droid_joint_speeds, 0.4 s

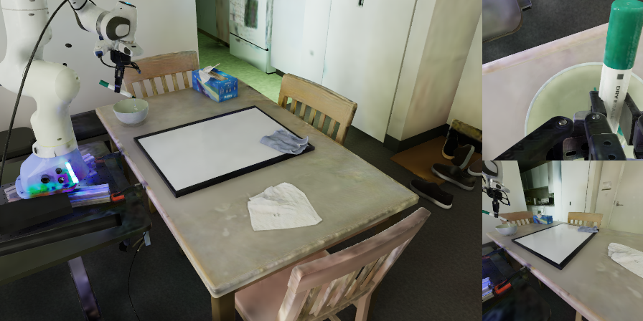R joints 37 7 10 -136 18 135 50, 294 371 158, -26 8 -96, 33 95 -1, 17. Camera -48 -1231 822, 42 72 -55, 86 -51 0

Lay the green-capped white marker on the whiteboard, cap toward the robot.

[-0.07, -0.06, -0.03, -0.07, -0.10, 0.05, -0.10, 1.00]
